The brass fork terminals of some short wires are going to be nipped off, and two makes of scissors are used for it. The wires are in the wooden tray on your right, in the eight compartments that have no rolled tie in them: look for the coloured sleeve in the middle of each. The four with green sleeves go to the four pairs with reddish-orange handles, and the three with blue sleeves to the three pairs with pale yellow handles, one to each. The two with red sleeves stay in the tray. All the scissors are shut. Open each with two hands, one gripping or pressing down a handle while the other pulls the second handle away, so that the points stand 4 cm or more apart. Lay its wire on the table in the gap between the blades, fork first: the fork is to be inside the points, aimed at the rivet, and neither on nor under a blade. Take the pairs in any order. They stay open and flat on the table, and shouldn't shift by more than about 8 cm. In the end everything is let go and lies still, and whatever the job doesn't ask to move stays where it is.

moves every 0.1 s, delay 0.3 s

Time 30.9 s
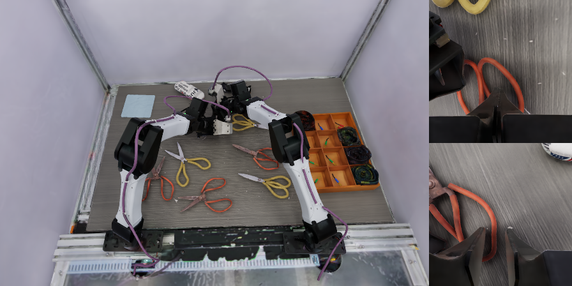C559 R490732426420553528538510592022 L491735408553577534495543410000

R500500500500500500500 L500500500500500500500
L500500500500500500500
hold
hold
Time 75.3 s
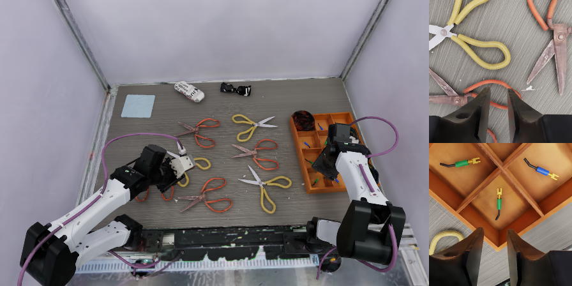C559 R590718349523592530576502435025 L455716344543580541553514416022

R506509500498503497500 L410505502480442499500
R506509500498503497500 L415503502482447497500
R506508500498503497500 L419501502484452496500
R506508500498503497500 L441501500487465496500
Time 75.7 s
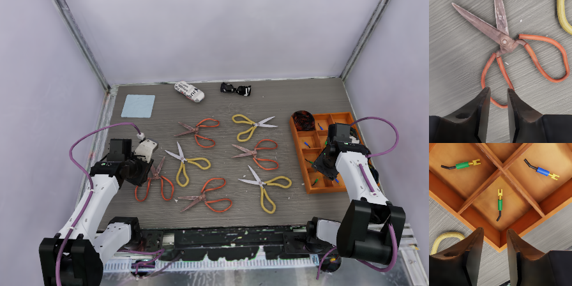C559 R590717349523592531575503434025 L426717349514587546592506461022

R506508500498503497500 L460502497490476496500
R505507500499503497500 L483503494492488496500
R504505500500502498500 L494504492493493497500
R503504499 L497504492493496497500
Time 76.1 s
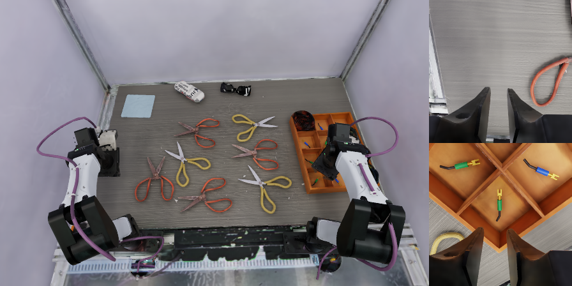C559 R591718349524593530575502434025 L401716352495592540600502507022

R501503498 L498505491493497497500
R500502498 L498505491493497497500
L498505491493497497500
L499504492494497498500
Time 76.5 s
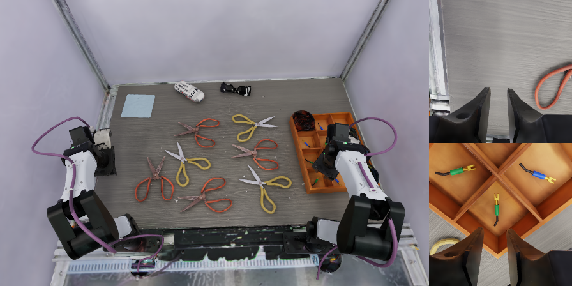C559 R592719350526592529574500432025 L399716352494592539599501512022

L500502494496498498500
L501501497
hold
hold
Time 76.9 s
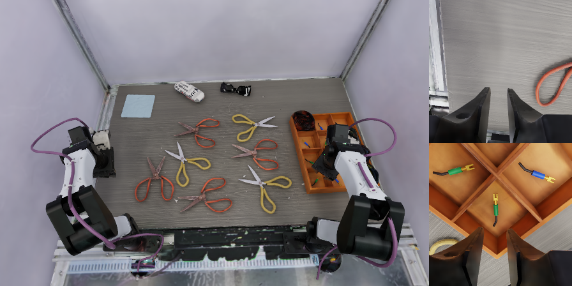C559 R592720349526592529574500432025 L399717351495594535599500515022

hold
hold
hold
R500509502
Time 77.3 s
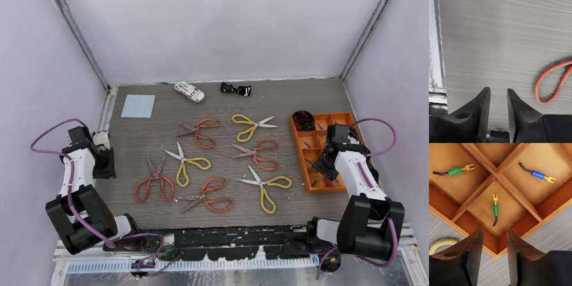C559 R592720349526592529574500432025 L399717350496594533599499516022

R500519504501500500500
R500525505
R501527506
R501524507
R501522507
R501517505
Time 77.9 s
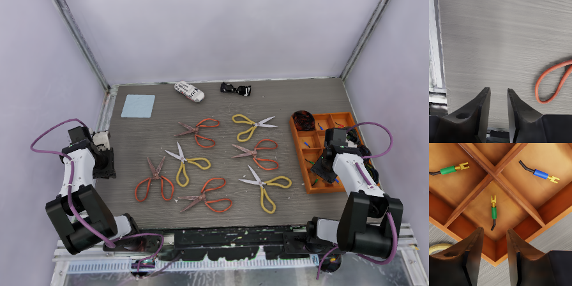C559 R592725348526593527574499432025 L399717350496594533599499516022

R501513505502500500500
R501506506
R501503506
R500502504
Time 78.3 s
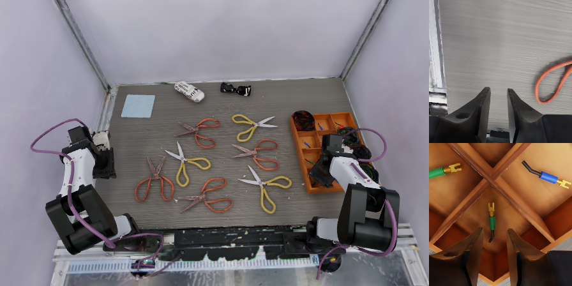C559 R592732348526592528574499432025 L399717350496594533599499516022

R500502503
R500502501
R500502501
R500502501
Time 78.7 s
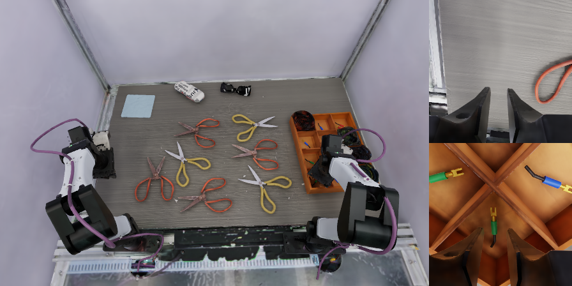C559 R592733349526592529574500432025 L399717350496594533599499516022

hold
hold
hold
hold
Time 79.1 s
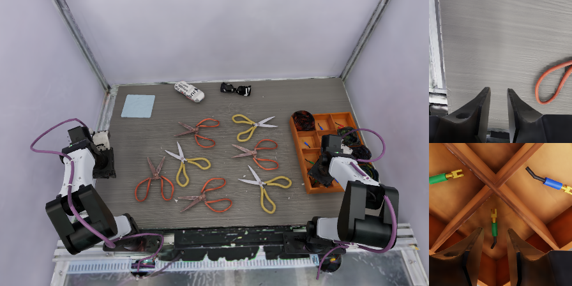C559 R592733349526592529574500432025 L399717350496594533599499516022

hold
R500502501500500500486
R500506502499500500486
R500505501499500500478
R500503500499500500487
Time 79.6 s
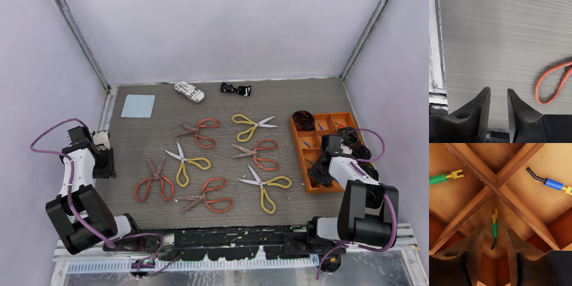C559 R592734349526592529574500432024 L399717350496594533599499516022

R499502497499500500493
R498502495498500501495
R498494491497500501495
R497487488495500501495
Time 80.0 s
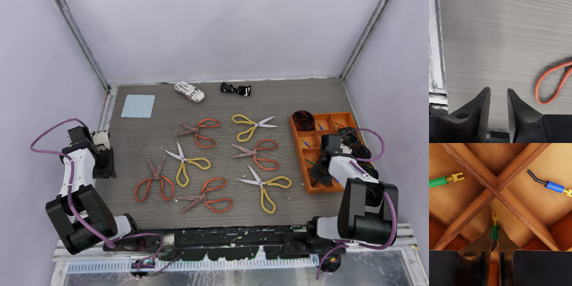C559 R592734350526592529574500432005 L399717350496594533599499516022

R497470489496500501495
R498453493499500500495
R492441506504497499495
R484440511505495499495
R458463511500486500495
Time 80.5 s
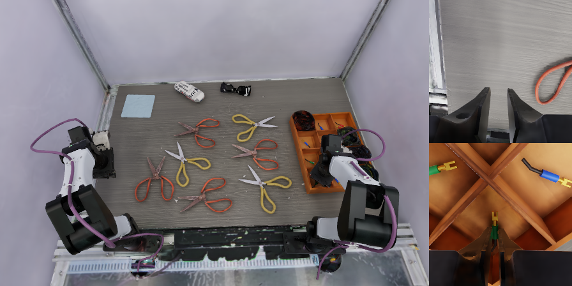C559 R591731347526593526574498432006 L399717350496594533599499516022

R437485511496478500495
R420500514496474500495
R415504519498474500495
R415502523501477499495
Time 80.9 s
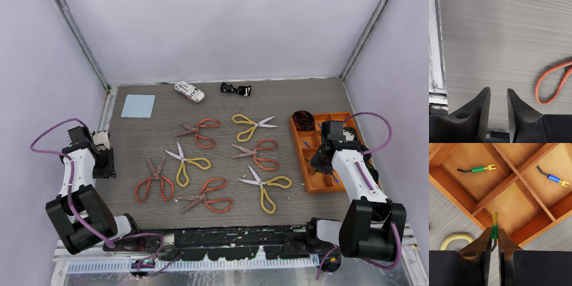C559 R584716354523591535580503440006 L399717350496594533599499516022

R415499527503480500495
R415499528504484500495
R415501527504486500495
R417502523502489499495
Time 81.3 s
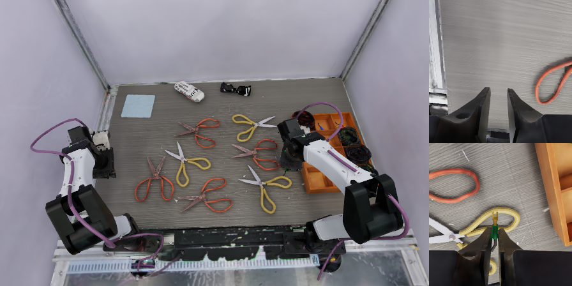C559 R557720357510593534596500471006 L399717350496594533599499516022

R420503519501491498495
R419503522502494499495
R419504522503495499495
R433510521504497500495
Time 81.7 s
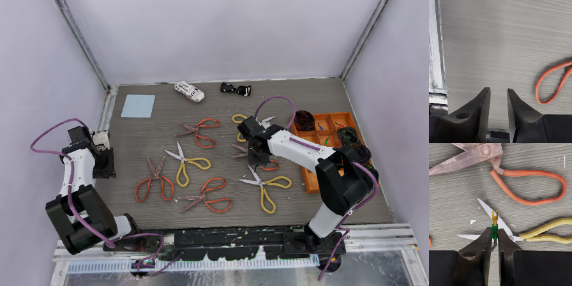C559 R529723363503594535600500491006 L399717350496594533599499516022

R448516518504499501495
R479521507502501499495
R495521503501502498495
R502511503502503499495
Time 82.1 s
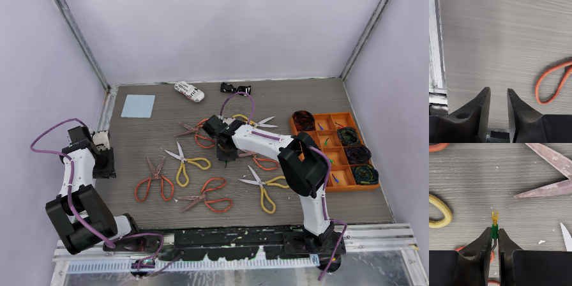C559 R503727369498593536600502500005 L399717350496594533599499516022

R503505503502503499495
R504503503502502499495
R503501503502502499495
R504501502501502498495
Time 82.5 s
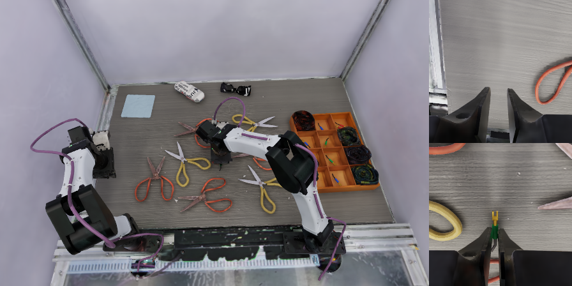C559 R499733369498593536600501501006 L399717350496594533599499516022

R504501502501502498495
R504500502501502498495
R504500502501502498495
R504501501
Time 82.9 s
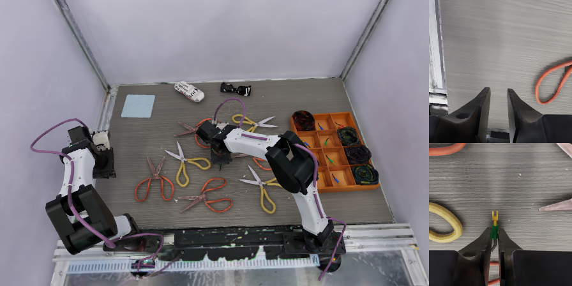C559 R499734370498593536600502501006 L399717350496594533599499516022

R503501501
R502501500
hold
hold
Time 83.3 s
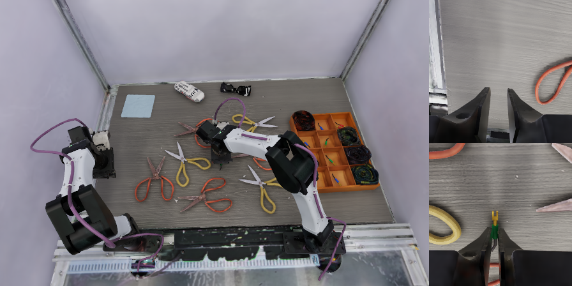C559 R500734370499593537600501500006 L399717350496594533599499516022

hold
hold
R501500499500500500514 L508500501
R500500500500500500511 L516501502498499499500
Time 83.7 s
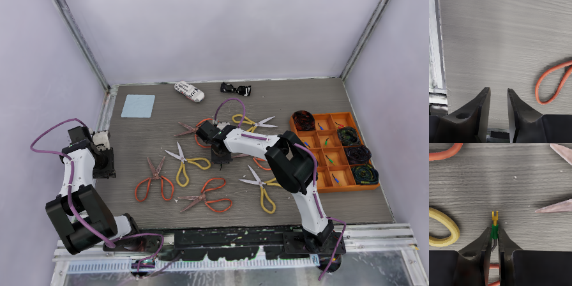C559 R500734370500593537600500499006 L399717350496594533599499516022

R500493500501500501509 L540505504495503498500
R500486500502500502500 L562510505492508497500
R499473502503498502500 L579510510491512497500
R498460504504496503500 L584508512491512498500
R511456504502491503500 L584506514492509499500
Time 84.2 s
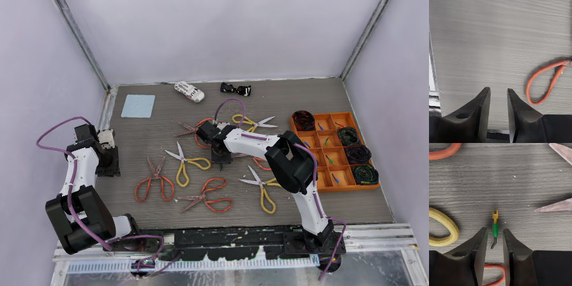C559 R500734370500593537600500499016 L405717353498594533599498512022

R521454506501486503500 L583501519495506501500
R544459513501481502500 L582500518496502502500
R563469517500477500500 L581502514495499504500
R578480516499473498505 L580503513495496505500
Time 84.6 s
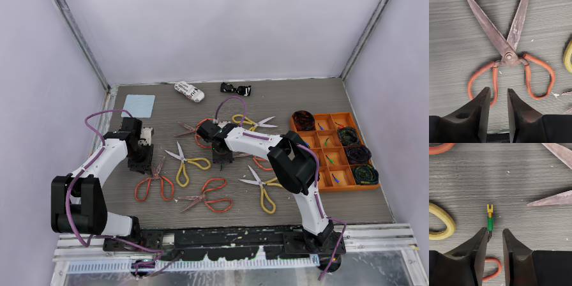C559 R502730370501593537600499501016 L434721356508597522599494490022

R581483518499471498505 L579503513495493506500
R579483518501470499506 L578503514497490506500
R576481519503469500500 L577503514498488506500
R575481519505468501500 L574504515499488506500
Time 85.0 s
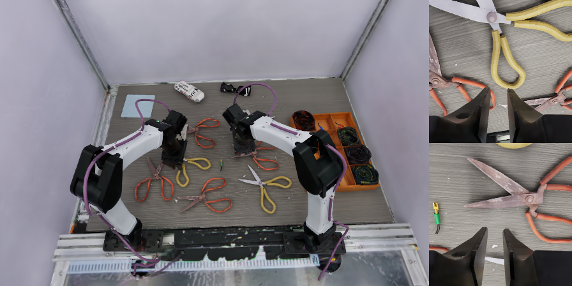C559 R525723376499594533599497512018 L462724361509598515598494482022

R575482519506468501500 L572505516500489505500
R576483522508470500500 L549505512501490504500
R576483525510471499500 L527503506501492504500
R567487524511475499500 L504499501501494505500
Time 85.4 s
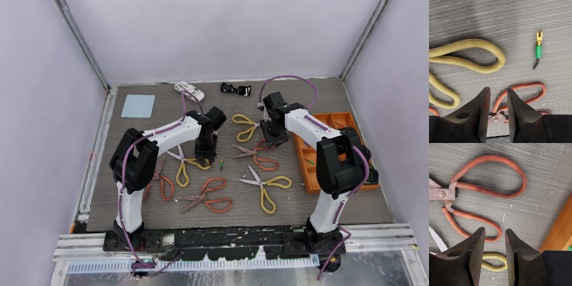C559 R554721382496595530596495529022 L490726367506599513599495487022

R560490524512478499500 L497494503501495504500
R534495521510481500500 L495495504502497503500
R514500518508484501500 L495496503501498503500
R498500517507487502500 L495497503501498504500
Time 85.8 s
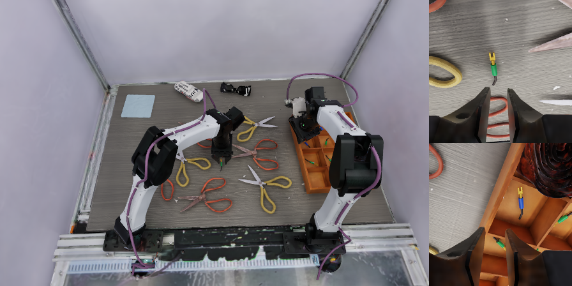C559 R582719386493594532590492542022 L501729369505599513600496492022

R491496516507489503500 L495497502501498504500
R490494515507492503500 L496497502501498503500
R490494515507493503500 L496498501
R490494514507493503500 L497499501
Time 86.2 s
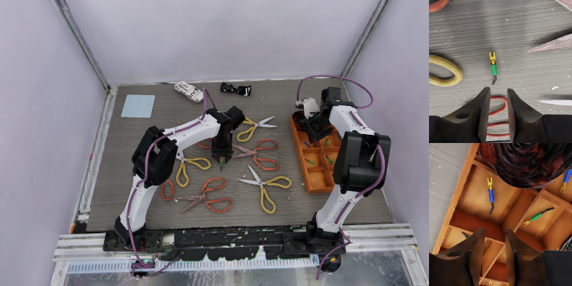C559 R590721387492594533587490549022 L501728369504599514600497493022

R491494514506494503500
R493494512505495502500
R494495508504496502500
R496496506503498501500
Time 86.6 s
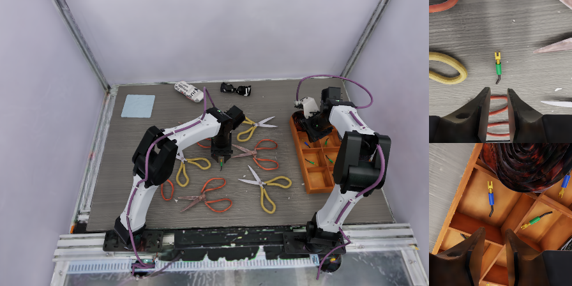C559 R590720388490593535585490551022 L500728369501599514600499495022

R497497504
R499498502
hold
hold
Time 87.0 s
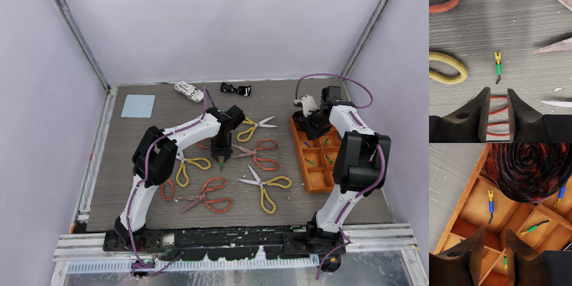C559 R588720390487592537584490554022 L500728369501599514600499495022

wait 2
R501511501500499499500 L501511501
R501522502500497499500 L501521502501500500500
R501528502500497499500 L500528501
R500534498499497500500 L497531498
R500535493498498501500 L496526497
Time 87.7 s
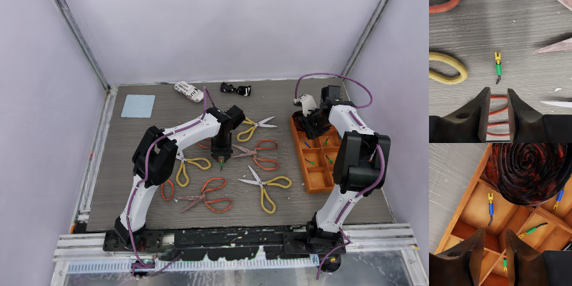C559 R588719392487591539583489554022 L500728370502599515600499495022

R500532493 L497518498
R500526493498499500500 L499510500
R499522493 L499506499
R499517493 L498505498
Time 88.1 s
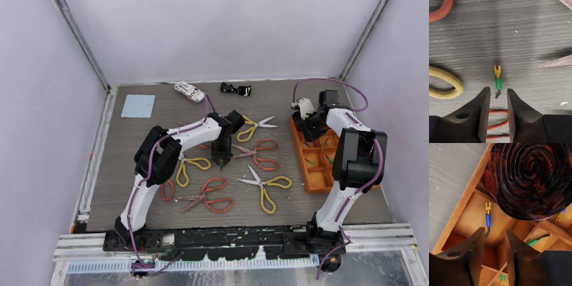C559 R588726392486591539582488556022 L500734369501599514600499495022

R500514492 L497505498
R500512491497500500500 L496505498
R500512490496500500500 L496505498
R500512490496500500500 L497505498
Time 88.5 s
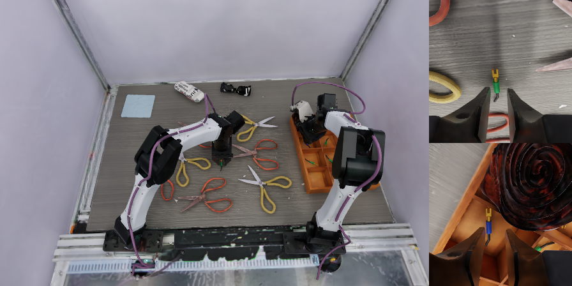C559 R588730393486591540582488556022 L501735370502599515600498495022

R500511491496500500500 L497505498
R501508493 L497505498
R501503497 L497504498
L498502499
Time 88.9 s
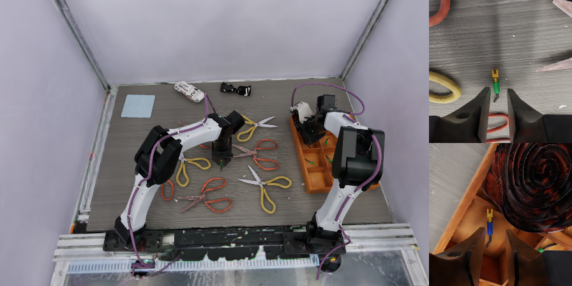C559 R588731392486591539582488557022 L501735370502599515600498495022

hold
hold
hold
R501504502501500500490 L500504500499500500490
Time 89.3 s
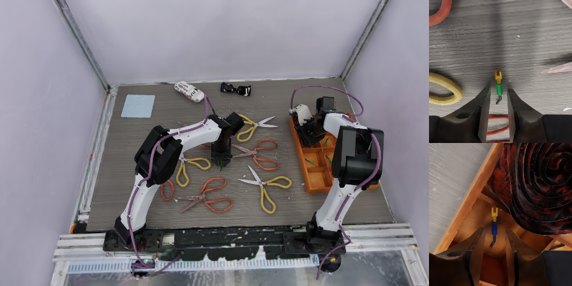C559 R588733391486592537581490557022 L500736369501599515600499495022

R501508503502500500490 L501510501499500500490
R501509502501500500480 L501509501499500500480
R500509501500500500487 L501508499499500500487
R500505499499500500493 L499505499499500501493
